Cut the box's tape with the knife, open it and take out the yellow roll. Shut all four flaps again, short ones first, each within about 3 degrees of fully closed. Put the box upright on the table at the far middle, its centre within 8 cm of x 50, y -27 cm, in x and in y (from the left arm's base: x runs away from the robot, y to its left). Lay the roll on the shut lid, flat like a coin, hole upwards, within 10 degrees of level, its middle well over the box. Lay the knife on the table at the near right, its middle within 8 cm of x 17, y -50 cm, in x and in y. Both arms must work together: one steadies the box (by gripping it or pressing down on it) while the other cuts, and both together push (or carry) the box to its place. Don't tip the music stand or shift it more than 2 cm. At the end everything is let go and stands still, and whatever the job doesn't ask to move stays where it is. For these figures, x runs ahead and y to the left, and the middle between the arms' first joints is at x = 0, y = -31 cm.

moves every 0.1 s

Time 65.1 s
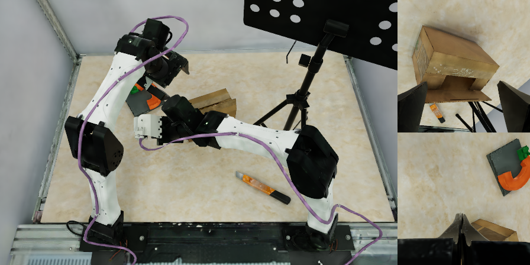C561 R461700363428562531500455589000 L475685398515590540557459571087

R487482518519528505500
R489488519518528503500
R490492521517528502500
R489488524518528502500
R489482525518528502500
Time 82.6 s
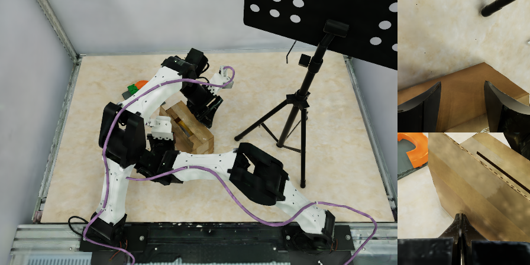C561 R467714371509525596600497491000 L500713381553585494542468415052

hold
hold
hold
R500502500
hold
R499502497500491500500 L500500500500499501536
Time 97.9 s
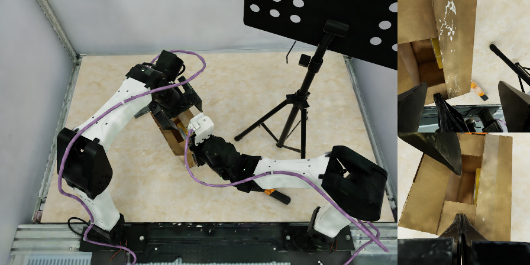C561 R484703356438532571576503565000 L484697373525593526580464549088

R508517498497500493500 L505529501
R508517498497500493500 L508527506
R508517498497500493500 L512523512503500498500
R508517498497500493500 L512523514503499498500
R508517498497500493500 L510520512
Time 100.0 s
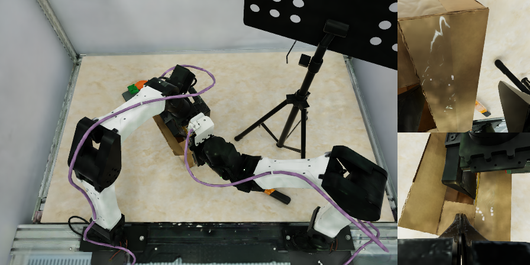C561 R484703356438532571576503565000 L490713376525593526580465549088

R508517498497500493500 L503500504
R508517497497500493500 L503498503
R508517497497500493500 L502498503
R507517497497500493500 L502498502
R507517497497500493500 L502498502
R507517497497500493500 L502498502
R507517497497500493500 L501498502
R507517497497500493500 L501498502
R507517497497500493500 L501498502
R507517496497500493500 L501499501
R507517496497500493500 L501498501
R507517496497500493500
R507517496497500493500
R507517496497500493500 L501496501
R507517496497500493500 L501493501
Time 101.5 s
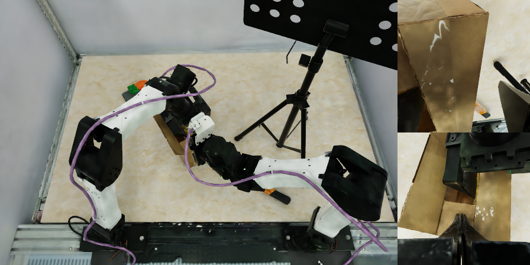C561 R485703357438532572577503564000 L491713377525593527579464549088

R507517496497500493500 L500490500
R506517495497499493500 L500489499
R505517494497498493500 L498492497
R504516493497498493500 L498495496
R503517492497498493500 L498497496
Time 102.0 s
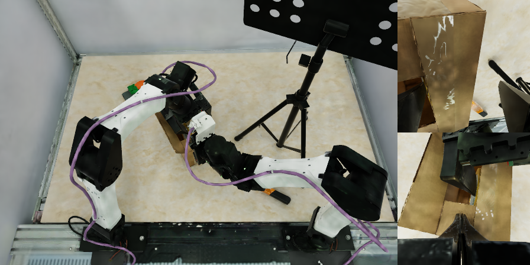C561 R485703358440532573578503563000 L491710378526592528579463549088

R503517493497498493500 L498498496
R503516493497498494500 L498498496
R503516493497498494500 L498498496
R503516493497498494500 L498498496
R503516492497497494500 L498499496
R503516492497497494500 L498500496
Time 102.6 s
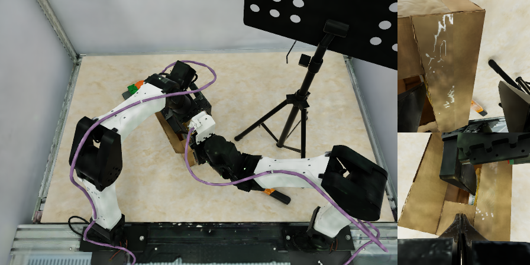C561 R485703358440532573578503563000 L491710378526593528579463549088

R503516492497498494500 L498500496
R503517492497498493500 L498500496
R503516493497498494500 L498500496
R503516493497498494500 L498500496
R503516493497498494500 L498500496
R503516492497497494500 L498500497
R503516492497498494500 L498500498
R503516493497498494500 L499500498
R503516492497498494500
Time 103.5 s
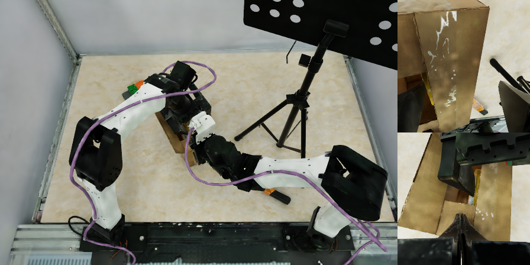C561 R485703358440532573578503563000 L491710377525593527579464549088

R503516492497497494500
R503516493497497494500
R503516492497498493500 L496502498498500503500
R503516492497498494500 L493505496496500507500
R503516493497498494500 L491508495494500510500
R503516493497498494500 L490510496494501512500
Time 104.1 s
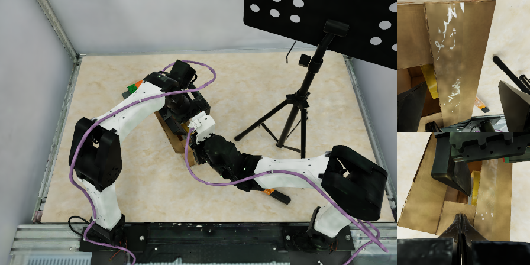C561 R485703358440532573578503563000 L490708376523594525580467550088

R503516492497497494500 L489516496491501517500
R503516493497498494500 L486523493488501521500
R503516492497498494500 L485520492488501521500
R503516492497497494500 L483514490489501519500
R503516492497497494500 L483502491493501513500
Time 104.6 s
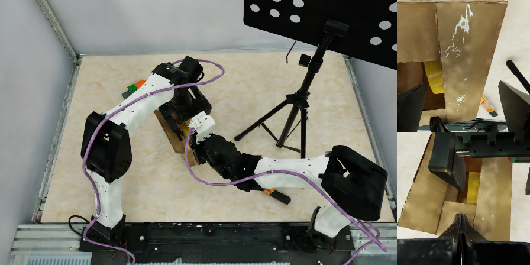C561 R485703358440532573578503563000 L488708375509598516584483552088

R503516492497497494500 L485492493496500507500
R503516492497498494500 L486487496500501500500
R503516492497498494500 L487480499505501493500
R503516492497497494500 L490470502509501487500
R503516492497497494500 L490467504511501483500
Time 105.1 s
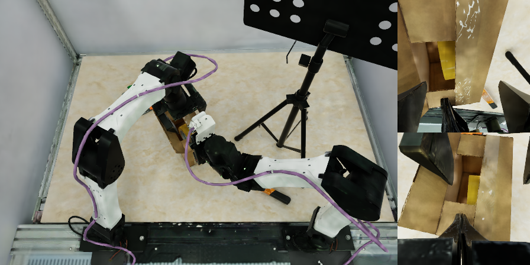C561 R485703358440532573578503563000 L484700373514597520582477552088

R503516492497498494500 L495480506508502487500
R503516492497498493500 L500496506504503493500
R503516492497497494500 L503510505500503498500
R503516493497498494500 L502516503498503500500
R503516492497497494500 L501516503498503501500
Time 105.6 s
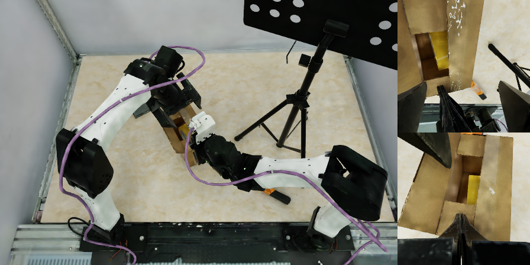C561 R485703358440532573578503563000 L483693374524593527579465550088

R503516493497498494500 L500517503498502502500
R503516493497498493500 L500515503
R503516492497497493500 L499513503
R503516492497497494500 L499509502
R503516493497498494500 L499504501
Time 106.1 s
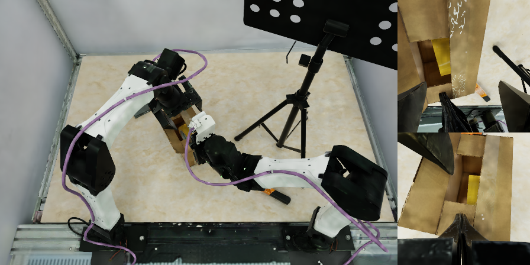C561 R485703358440532573578503563000 L484697374523594525581467549088

R503516492497498494500
R503516493497498494500
R503516492497497493500
R503516492497497494500
R503516492497497494500
R503516494497498494500 L503501506504501493500
R503516496497497494500 L506503513507502487500
R503516496497498494500 L509505517510503483500
R503516495497497494500 L514497520513504480500
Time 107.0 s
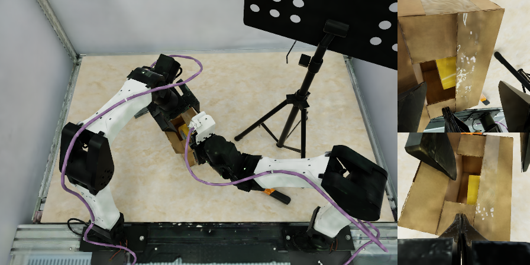C561 R485703358440532573578503563000 L483704377529592525578462550088

R503516495497497494500 L520490519514505482500
R503516495497497494500 L521489515512505487500
R503516495497497494500 L520493512509504491500
R503516495497498494500 L518498509507503494500
R503516495497498494500 L515499505504502495500
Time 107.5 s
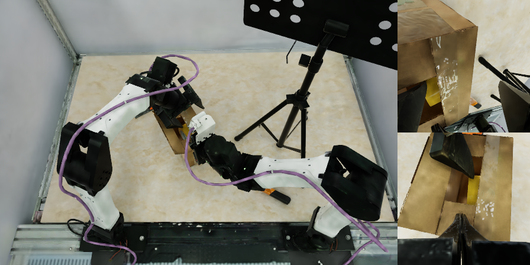C561 R485703358440532573578503563000 L486705382539586534574449544088

R503516495497497494500 L513499503502502496500
R503516495497497494500 L512493501501502497500
R503516495497498494500 L512488499500502497500
R503516495497498494500 L512481500
R503516495497498494500 L513473501
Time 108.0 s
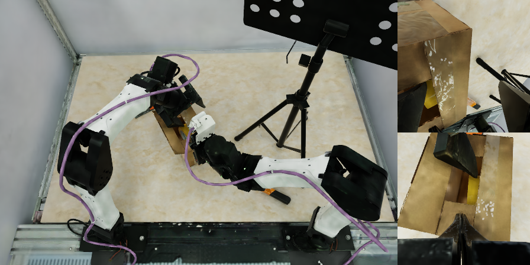C561 R485703358440532573578503563000 L487703383539585534574448543088

R503516495497498494500 L518469504499501501500
R503516495497498494500 L522471504497501504500
R503517495497497493500 L527478506495501507500
R502517494496497493500 L530483507495501508500
R501517493496496494500 L528491507494500509500
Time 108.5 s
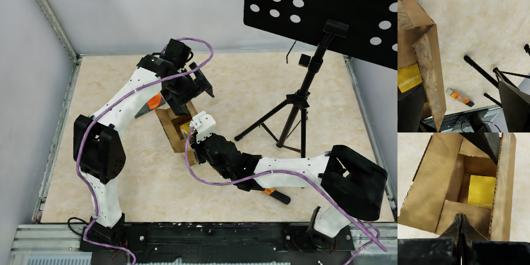C561 R486703358441532574578503562000 L495695388535588532578454542088

R501516493496496494500 L524499504492499511500
R501516493496496494500 L513502499493498509500
R501516493496497494500 L506501495495498506500
R501516493496497494500 L492495485496498505468
R501516493496497494500 L485486481497498504468
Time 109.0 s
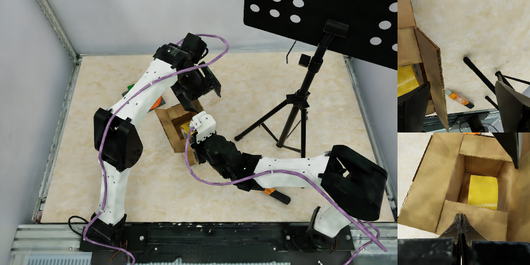C561 R486703358441532574578503562000 L499698389527593525582464545069

R501516493496496494500 L479485476497498506476
R501516493496496494500 L476483471498499506500
R501516493496496494500 L474484466497499507500
R501516493496497494500 L475486466498500508500
R501516493496497494500 L478489471498500508500
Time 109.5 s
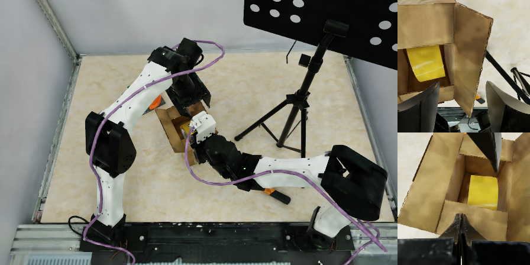C561 R486703358441532574578503562000 L492697381520596520584473548056

R501516493496497494500 L484492478499500506500
R501516493496496494500 L485494481499500506500
R501516493496496494500 L486494481499500505500
R501516493496496494500 L486495479498500506500
R501516493496497494500 L486496479497501506500
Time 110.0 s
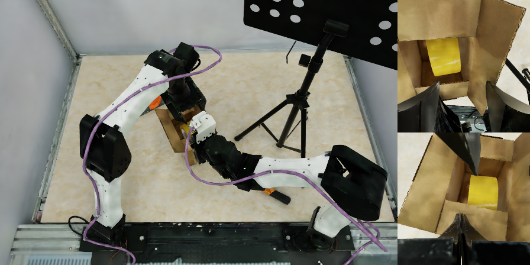C561 R486703358441532574578503562000 L488698376515597518584478549056

R502516493496497494500 L489494482498501505500
R501516493496497494500 L490492483499501504500
R501516493496496494500 L490491482500501504500
R501516493496496494500 L491489483500501504500
R501516493496496494500 L493488486501501503500
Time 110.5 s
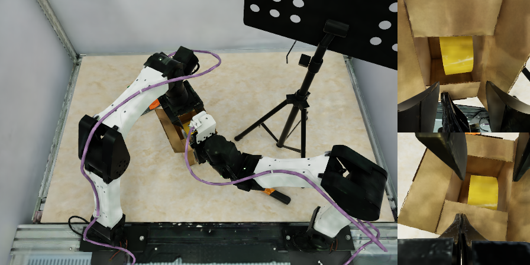C561 R486703358441532574578503562000 L485700374511598515585483550056

R501516493496497494500 L495488488
R501516493496497494500 L496488489
R501516493496497494500 L497488489
R501516493496496494500 L497488490
R501516493496496494500 L497488490
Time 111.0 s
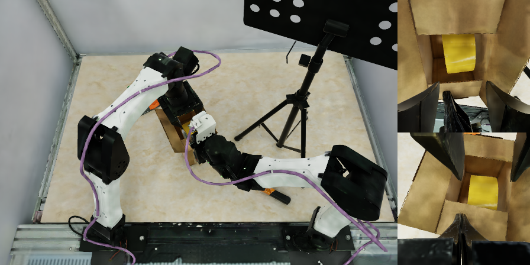C561 R486703358441532574578503562000 L485699373510598516585483549056

R501516493496496494500 L498489491
R501516493496497494500 L498493494
R502516493496497494500 L498499497
R501516493496497494500 L499503500
R501516493496496494500 L500504501
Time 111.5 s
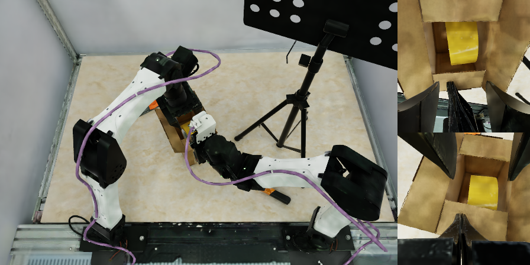C561 R486703358441532574578503562000 L484696370510598517586483548056

R501516493496496494500 L500503501
R501516493496496494500 L501503501
R501516493496497494500 L501503501
R502516493496497493500 L501503501
R501516493496497494500 L501503501
R501516493496496494500 L501503501
R501516493496496494500 L501503501
R501516493496496494500 L503513502499500501500
R501516493496497494500 L505524503499501502500
R501516493496497494500 L507532504500501503500
R501516493496497494500 L509533506501501503500
R501516493496496494500 L509524508
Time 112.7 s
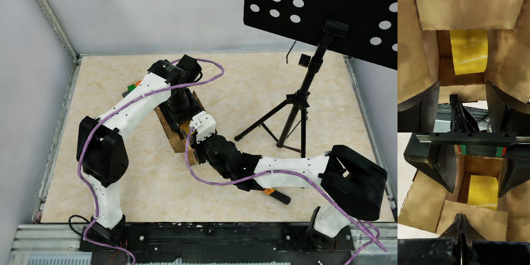C561 R486703358441532574578503562000 L485704369506599513587489547056

R501516493496496494500 L508518509503500500500
R501516493496496494500 L506515509503500499500
R501516493496497494500 L505511507
R502516493496497494500 L504511506
R501516493496497494500 L504510506
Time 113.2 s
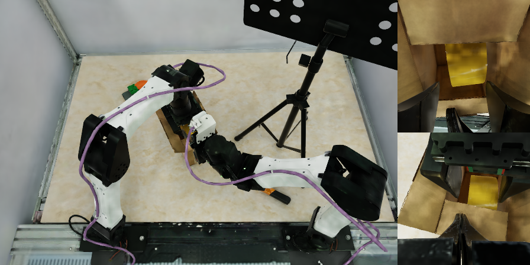C561 R486703358441532574578503562000 L485709370506599514587488547056

R501516493496496494500 L504512505
R501516493496496494500 L503509505
R501516493496496494500 L502509505500500503500
R501516493496497494500 L501510504498500506500
R502516493496497493500 L500513503496500510500
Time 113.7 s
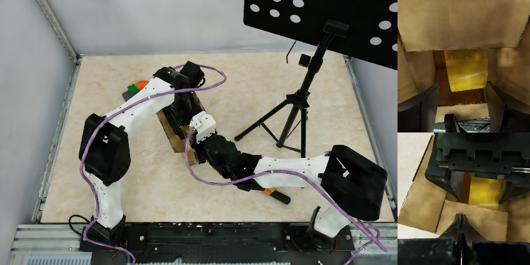C561 R486703358441532574578503562000 L486710371506599515588488547056

R501516493496497494500 L499513502496500509460
R501516493496496494500 L495513500497499509460
R501516493496496494500 L494507499498499506460
R501516493496496494500 L494507499498499505460
R501516493496497494500 L494507499498499505460
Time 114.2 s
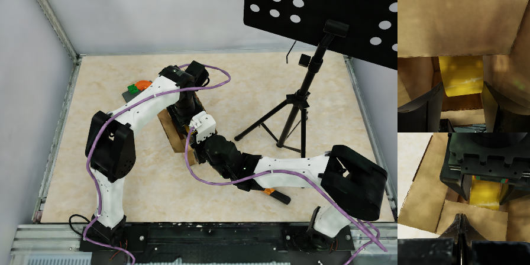C561 R486703358441532574578503562000 L487712372503599514588491546046

R501516493496497494500 L494507499498499505490
R501516493496497494500 L494507499498499505490
R501516493496496494500 L494507499498499505490
R501516493496496494500 L494507499498499504490
R501516493496496494500 L494507499499500504490
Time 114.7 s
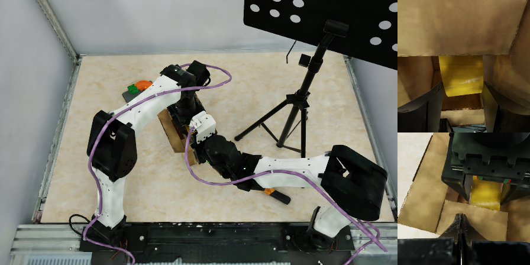C561 R486703358441532574578503562000 L487712372501599513588492547046

R501516493496497494500 L494507498499500504490
R501516493496497494500 L494507498499500504490
R501516493496497494500 L494507499499500504490
R501516493496496494500 L493507499499500503490
R501516493496496494500 L493507499499500503490
R501516493496496494500 L493507499499500503490
R501516493496497494500 L494507499499500503490
R501516493496497494500 L494507499499500503490
R501516493496497494500 L494500499498502504490
R501516493496496494500 L494494499498504506490
R501516493496496494500 L491490504498504506490
R501516493496496494500 L487486507498504505490
R501516493496497494500 L484482511500504503490
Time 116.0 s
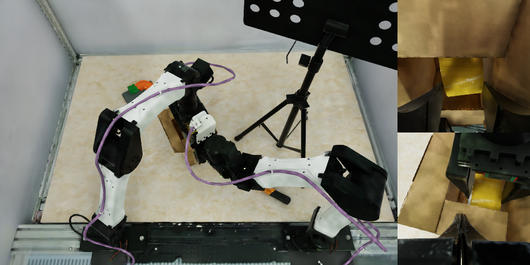C561 R486703358441532574578503562000 L487711373496599510589499545046

R501516493496497494500 L484478513502503501490
R501516493496497494500 L487467510506502499490
R501516493496496494500 L493457507511502496490
R501516493496496494500 L500447503516502493490
R501516493496496494500 L502437501520502491490
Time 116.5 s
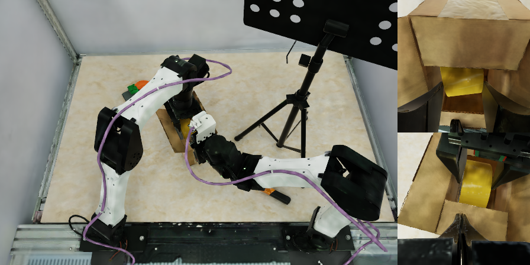C561 R486703358441532574578503562000 L481708375489599512589504545046

R501516493496497494500 L502426498525501488490
R501516493496497494500 L502423495527501486490
R501516493496497494500 L500424496526500485490
R501516493496497493500 L499425501525498485490
R502517493496497493500 L500426503524498484490
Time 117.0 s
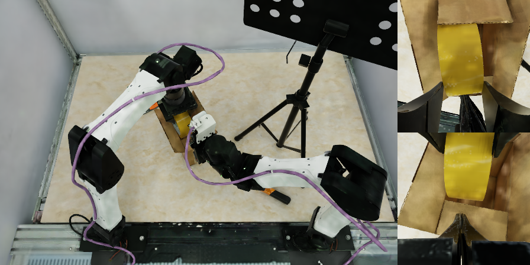C561 R486703358440532574578503562000 L479689372495594533589489544046

R502516493496497493500 L500425505524498485490
R502516493496497493500 L502437505520499486490
R502516493496497493500 L505448506517499487490
R502516493496497493500 L506459504513500489490
R502516493496497493500 L507466504511501489490
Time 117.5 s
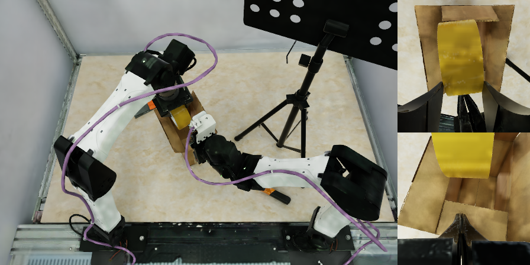C561 R486703358440532574578503562000 L477680372497591542588482545046

R502516493496497493500 L508466503511501489490
R502516493496497493500 L508467504511501489490
R502516493496497493500 L508468504510501490490
R502516493496497493500 L508472504509501491490
R501516493496497493500 L508482503506501493490
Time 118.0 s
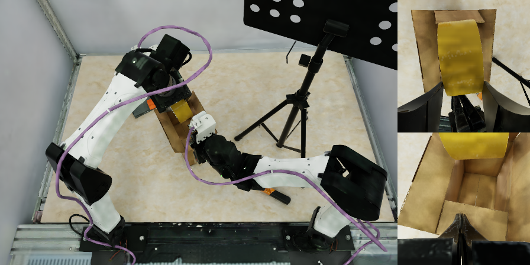C561 R486703358440532574578503562000 L478671373503586550586472542046

R502516493496497493500 L506496501502501496490
R502516493496497493500 L505505501
R502516493496497493500 L503508500
R502516493496497493500 L501509500497501501490
R502516493496497493500 L500509499497500502490
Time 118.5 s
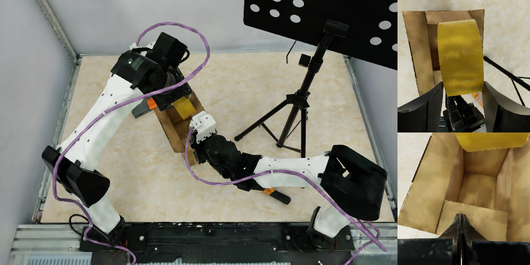C561 R486703358440532574578503562000 L479669373507585552585468541046

R502516493496497493500 L500509500497500502490
R501516493496497493500 L499509500498500502490
R502516493496497493500 L499508500498500502490
R502516493496497493500 L499508500498500502490
R502516493496497493500 L500504501
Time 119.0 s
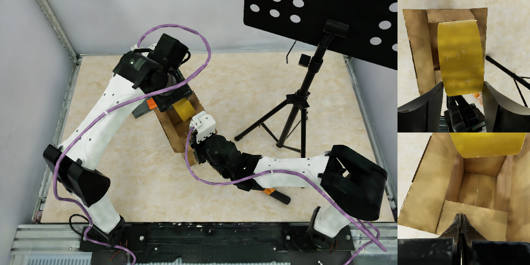C561 R486703358440532574578503562000 L479671373506586551586469541046

R502516493496497493500
R502516493496497493500
R502516493496497493500
R502516493496497493500
R502516493496497493500
R502516493496497493500
R502516493496497493500
R502516493496497493500
R502516493496497493500
R502516493496497493500 L490496509499503497490
R502516493496497493500 L481493518498506493490
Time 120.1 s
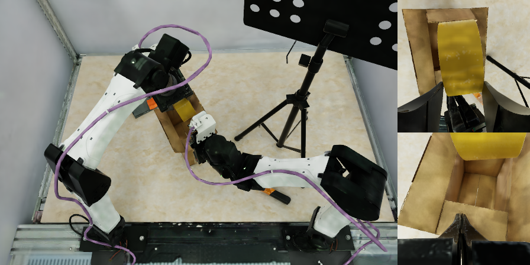C561 R486703358440532574578503562000 L479672373507587549586469541046

R502516493496497493500 L475492527497509489490
R502516493496497493500 L472490534497509487490
R502516493496497493500 L480490535497511486490
R502516493496497493500 L486490533497512486490
R502516493496497493500 L494500519496512488490
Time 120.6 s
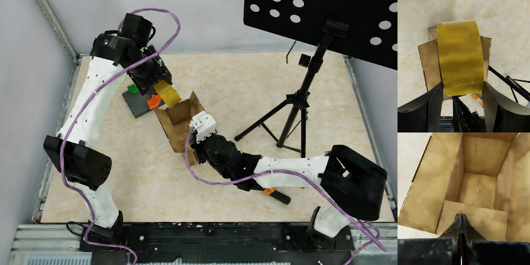C561 R486703358440532574578503562000 L466672388518588545583462541046

R502516493496497493500 L499509504494511490490
R502516493496497493500 L505513488492511491490
R502516493496497493500 L509514483491510491490
R502516493496497493500 L509514483490509491490
R502516493496497493500 L508513484490508490490
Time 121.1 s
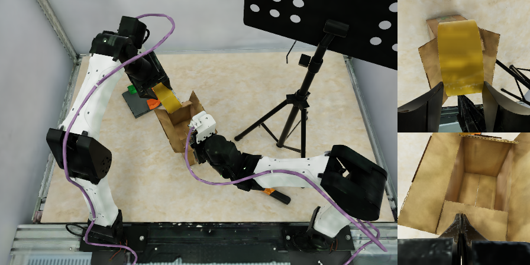C561 R486703358440532574578503562000 L466678386527590534583460538046

R502516493496497493500 L506513487491507491490
R502516493496497493500 L504516488491506491490
R502516493496497493500 L504517491492506492490
R502516493496497493500 L504517493493505492490
R502506494496504494500 L504511495495504493490
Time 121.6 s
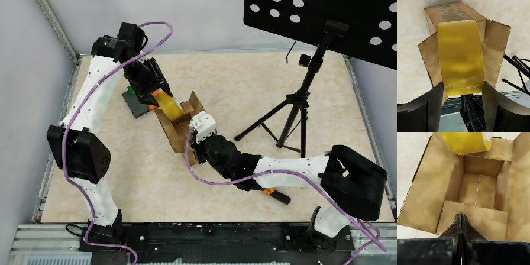C561 R486703358440532574578503562000 L466683383533591526582459539046

R503496496496512494500 L504509496496504494490
R513485500496514494500 L504509496496504496490
R523475505498514495500 L504509496496504497490
R522473505499509497500 L504509496496503497490
R527466508501506500500 L504509496496503497490
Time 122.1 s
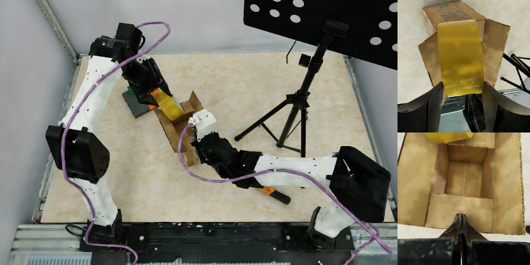C561 R492703358453542578585497553000 L466683384536590525582457538046

R528458514502504503500 L504509496496503497490
R524455515503502506500 L503508496496502498490
R524454518505500509500 L504508496496502499490
R518454518507497511500 L503508496496502499490
R510453517509495513500 L501508496497501501490
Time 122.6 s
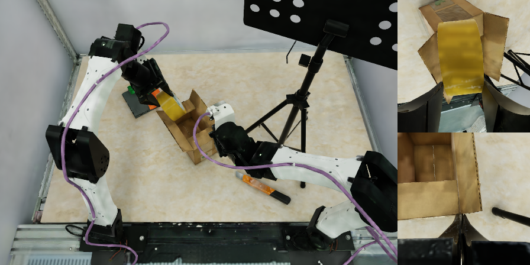C561 R509705363464553577588492546000 L467683383539589524581454537046

R502455518511495515500 L499508497497500502490
R491457516512494517500 L498508497497500502490
R486459516513493517500 L498508497497500502490
R481452518515494519500 L499508497497500502490
R474448518517494520500 L499508497497500502490
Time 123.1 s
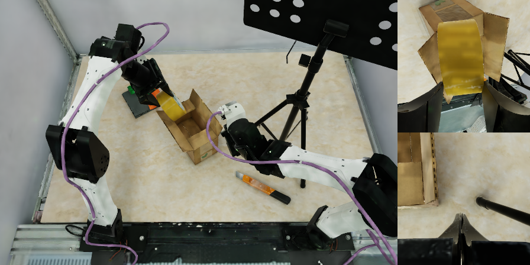C561 R517711365466558574588491547000 L467683383539589524581454537046

R470446517518495520500 L499507497497500502490
R469448517517495520500 L499507497497500502490
R469450517517496520500 L498507497497500502490
R469452517516496519500 L499507497497500502490
R470454517516496518500 L498507497497500502490
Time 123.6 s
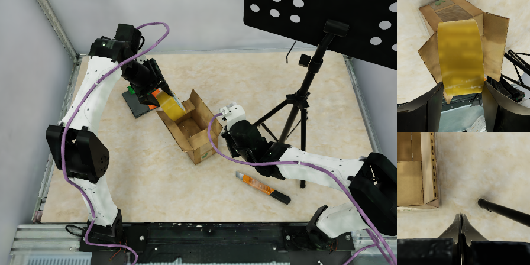C561 R516713365465557574588492548000 L467683383540589524581454537046

R470452517516496518500 L498507497497500502490
R470448517516496519500 L499507497497500502490
R470446517516496519500 L498507497497500502490
R470445517516496519500 L498507497497500502490
R471445516516496518500 L498507497497500502490
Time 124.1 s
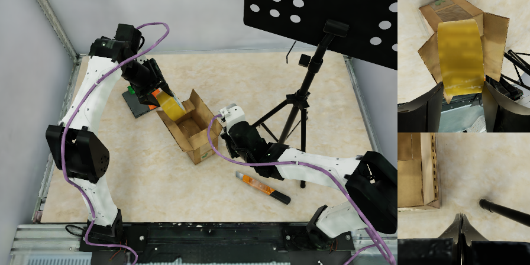C561 R516714365464556575587493548000 L467683383540589524581454537046

R471446516516496518500 L498507497497500502490
R473447516515497517500 L498507497497500502490
R476450515514498516500 L499507497497500502490
R480454514513499515500 L498507497497500502490
R483461512511499513500 L498507497497500502490
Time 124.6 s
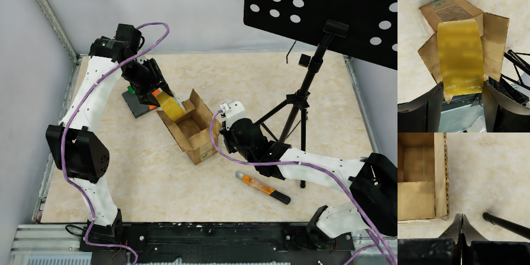C561 R512706368458547578587497549000 L467683383540589524581454537046

R487473509508499509500 L499507497497500502490
R491485505505499506500 L498507497497500502490
R494493503503500503500 L499507497497500502490
R497498501 L498508497497500502490
R498501500 L498507497497500502490
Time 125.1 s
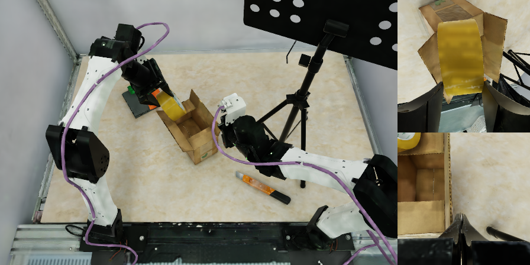C561 R509700369454538580587500550000 L467683383540589524581454537046

R501504500 L498507497497500502490
R502505500 L498507497497500502490
R502505500 L499507497497500502490
R502505500 L498507497497500502490
R502505500 L498507497497500502490
R502505500 L498507497497500502490
R502505500 L498507497497500502490
R502504500 L498507497497500502490
R502503500 L498507497497500502490
